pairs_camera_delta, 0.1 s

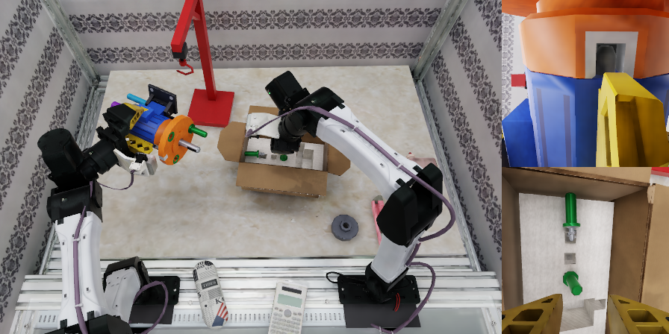R 69 -71 899, -23 17 96, 10 -98 19, 29. L -238 -90 774, 59 -63 50, -5 60 80, 86. Camera 956, -2 -49 -87

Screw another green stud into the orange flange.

R: position x=+17 y=+7 z=+20 rotation rx=-5.7 ry=+7.9 rz=-0.8 grip=+1 | L: position x=+0 y=+0 z=+0 grip=-40
